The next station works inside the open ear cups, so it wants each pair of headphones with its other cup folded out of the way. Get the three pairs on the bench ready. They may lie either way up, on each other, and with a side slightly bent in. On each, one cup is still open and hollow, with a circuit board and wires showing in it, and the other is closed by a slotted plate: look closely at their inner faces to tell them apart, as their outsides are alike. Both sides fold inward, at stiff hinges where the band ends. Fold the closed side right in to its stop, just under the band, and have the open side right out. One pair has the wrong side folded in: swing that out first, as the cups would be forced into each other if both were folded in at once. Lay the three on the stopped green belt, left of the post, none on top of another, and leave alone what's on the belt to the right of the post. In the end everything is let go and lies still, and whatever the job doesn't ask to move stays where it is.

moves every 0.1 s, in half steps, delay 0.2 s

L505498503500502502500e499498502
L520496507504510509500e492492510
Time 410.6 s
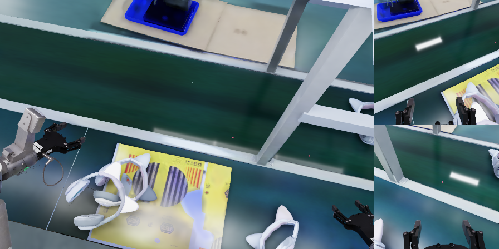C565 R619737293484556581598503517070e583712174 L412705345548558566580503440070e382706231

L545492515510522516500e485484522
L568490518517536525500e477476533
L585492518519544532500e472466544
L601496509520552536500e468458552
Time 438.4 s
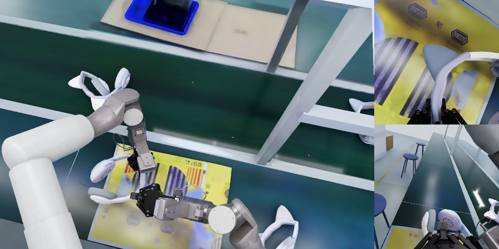C565 R455706297406523526522479595000e570729231 L457756326500587451405485471014e411654309

L509500502500496498490e500502500
L532498504498484492490e498504500
L567494510498466484490e496508499
L592490522496450478490e493510498
L611482538494438475490e493514498
L614476560491428473490e491518498
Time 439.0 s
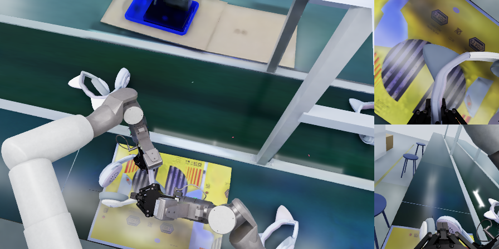C565 R455706297406523526522479595000e570729231 L467755327516586452411491455014e410654309

L610470581489418474490e489520497
L592468602488410478490e486520495
L567470615483408482490e486520493
L539476620478410485490e486522495
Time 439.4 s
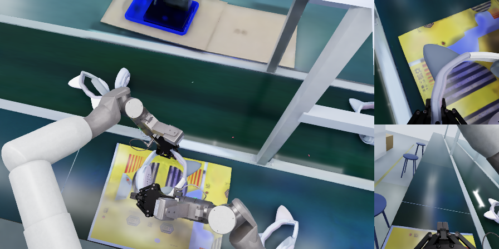C565 R455706297406523526522479595000e570729231 L490750342555577467448501414014e408658308

L507490616473412490490e488522495
L483502603470418495490e486522493
L466514583467426500490e488520493
L457522558463434501490e488518493
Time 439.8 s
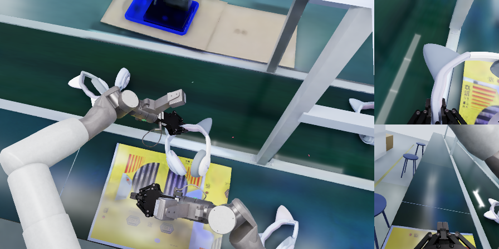C565 R455706297406523526522479595000e570729231 L496746366573568499511486402014e406662307

L454526537464444503490e488516493
L455526520468456504490e490514494
L467520506472468503490e493512496
L475516500478478502490e495510497
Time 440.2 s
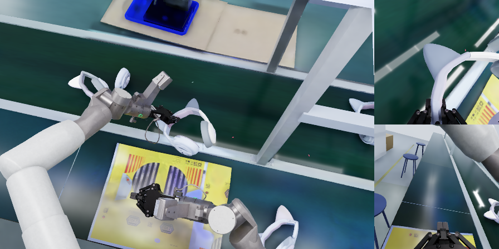C565 R455706297406523526522479595000e570729231 L488750377568572513553464423014e403665306

L487508499488486501490e495506497
L494504500496494499490e498502499
L502498500
hold
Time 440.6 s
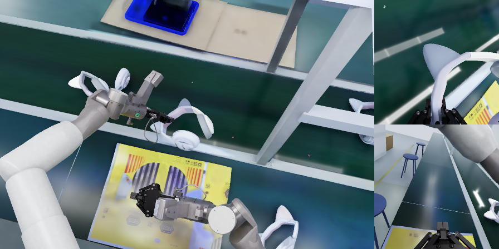C565 R455706297406523526522479595000e570729231 L483753377565575513564456437014e402666305

hold
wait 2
R502514508505502495500e508496506
R507548529519508477500e525486525
R521590559536514456500e545470548
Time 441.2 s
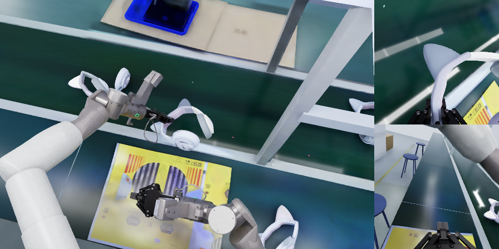C565 R455707297406523527522478595000e571728232 L483753377565574513564455437014e402666305

R545614586553518441500e564452566
R575616609567518431500e576434571
R602598618577514429500e579422568
R617568617578510433500e577416559
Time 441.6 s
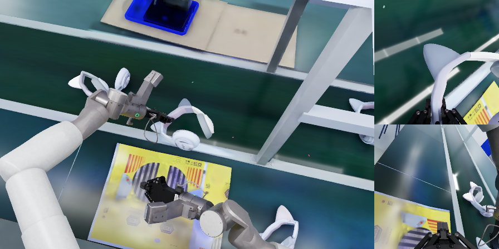C565 R462724311421540547520444581000e580722240 L483753377566574513563455437014e402666305

R616540600571506439500e565418545
R596518577558500452500e551432530
R561506544534498471500e531456517
R528504520513500486500e512480507
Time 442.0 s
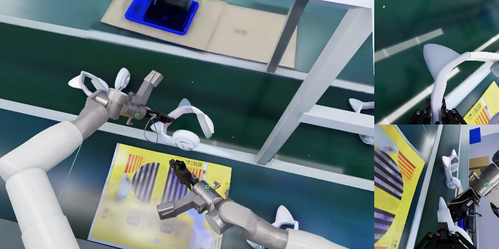C565 R483736332444538573491409540000e593708250 L483753377566574513563455437014e402666305

R505498505
hold
hold
hold
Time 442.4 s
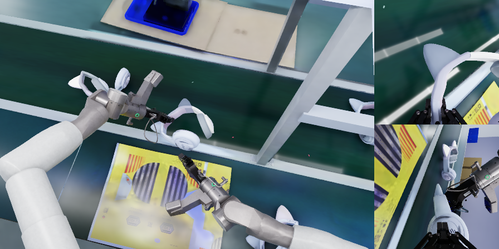C565 R489737336447535577482406530000e596703252 L483753377566574513563455437014e402666305

R500494523
R501492543
R520492561506510499500
R537496565507518496500
R527500543505512497500
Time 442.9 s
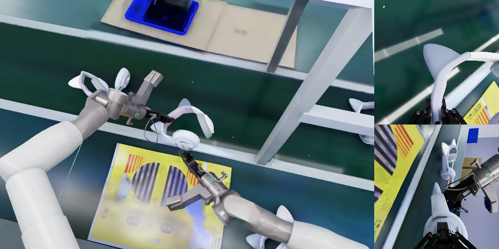C565 R489736341448535578482406530000e595702253 L483753377566574513563455437014e402666305

R522502544505514497500
R525504556507520496500
R521506565509522496500
R514512563509522494500
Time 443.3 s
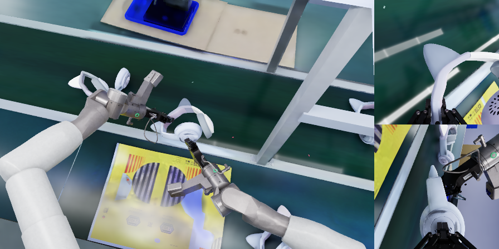C565 R495737352458533585482406528000e592703256 L483753377566574513563455437014e402666305

R505516561509522494500
R498516558509520494500
R490520556507520494500
R485522555507522496500
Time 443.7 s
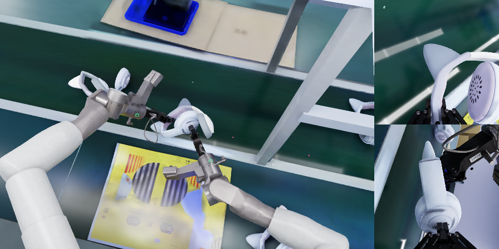C565 R498738365473528592482404524000e582706261 L483753377566574513563455437014e402666305

R488516532504512499500
R492508508
R493480487
R485458475
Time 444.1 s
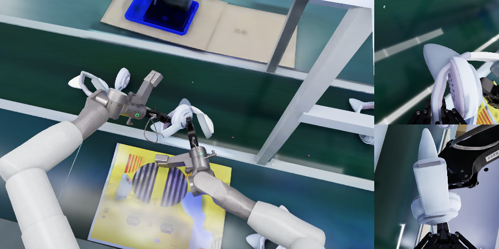C565 R497741373484524596482404522000e571708265 L483753377565574513564455437014e402666305

R479440468
R481440468
R489464482
R495486495
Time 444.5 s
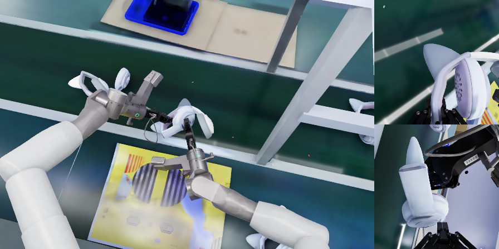C565 R494734368485525596483404523000e573706266 L483753377566574513563455437014e402666305

hold
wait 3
L462514545507488513490e505502503
L371538634523462535490e515510509
L287544691534442553490e523516511
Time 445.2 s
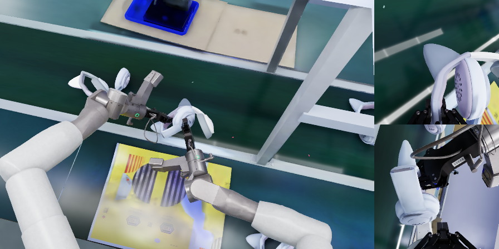C565 R493731367484525596483404522000e574705267 L482754378564575515565457437014e403667305

L301526652528450544490e519516510
L403510564513476519490e509508504
L478506512503494505490
L500506498
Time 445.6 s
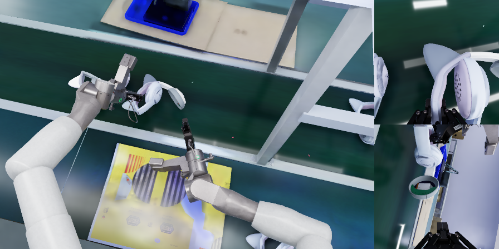C565 R493731367484525596483404522000e574704267 L449759407532583545589489457014e406669307

hold
hold
L496502499
hold
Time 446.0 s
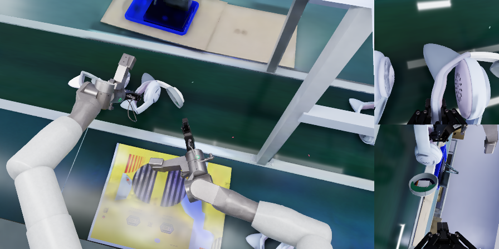C565 R493731367484525596483404522000e574704267 L448760408531583546590490458014e406669307

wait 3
L500512500
L500524500
L501532498
L501534498
L501524498
L501512498498502500516
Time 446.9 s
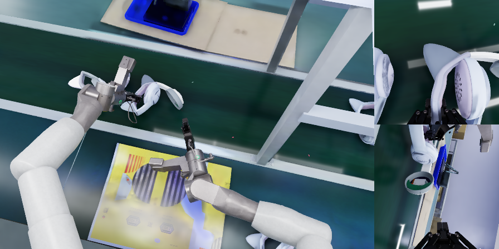C565 R493731367484525596483404522000e574704267 L448764408530583546590490458014e408671307

L502504500500502500516
L500502500500500500514
hold
L500504498
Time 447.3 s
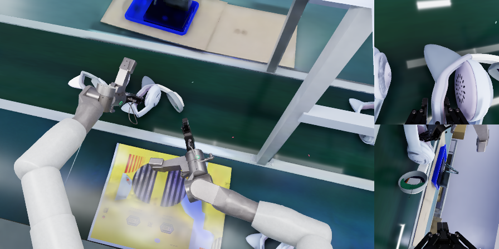C565 R493731367484525596483404522000e574704267 L448765408531583546590490458027e409672308

hold
hold
L496456491
L490408486
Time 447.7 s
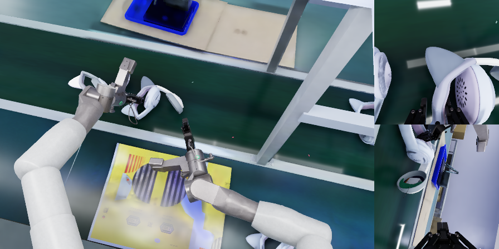C565 R493731367484525596483404522000e574704267 L448766408531583546590490458028e408671307

L492390494503500497472
L497406495503500497472
L500452494502502500482
L502480501
